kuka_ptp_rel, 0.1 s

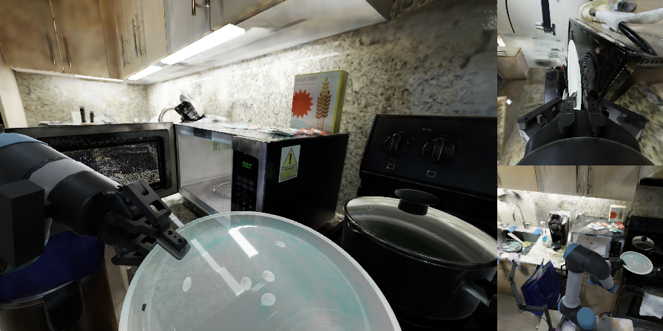R joints -211 -77 140 -221 -120 101, 445 -255 167, 43 -84 -32, -15 28 -95, 10. Camera 353 -462 337, 71 66 -26, 69 -73 4

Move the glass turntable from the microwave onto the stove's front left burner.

PTP_REL {A1 -0.09, A2 2.57, A3 -2.84, A4 0.85, A5 -2.17, A6 1.34}
GRIP(0.0)
